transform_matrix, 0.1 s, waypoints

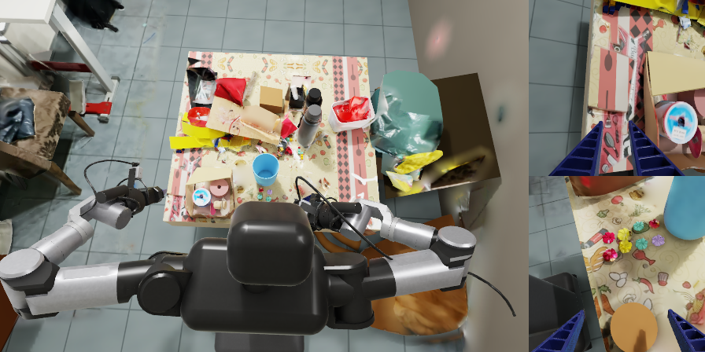R 243 -140 79, 21 63 -75, 95 -30 1, 87. L 306 372 111, 51 -24 -82, 5 -95 31, 29. Camera 13 -11 1206, 31 0 -95, 3 -100 1
right matrix: 0.216 0.955 0.206 0.243 0.714 -0.298 0.633 -0.140 0.666 0.011 -0.746 0.079; gripper: 0.087
left matrix: 0.858 0.046 0.511 0.306 0.194 -0.951 -0.242 0.372 0.475 0.307 -0.825 0.111; gripper: 0.029

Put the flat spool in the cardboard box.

right matrix: 0.236 0.946 0.223 0.239 0.702 -0.324 0.634 -0.165 0.672 0.007 -0.741 0.069; gripper: 0.088
left matrix: 0.856 0.038 0.516 0.306 0.188 -0.952 -0.243 0.372 0.482 0.305 -0.821 0.111; gripper: 0.028
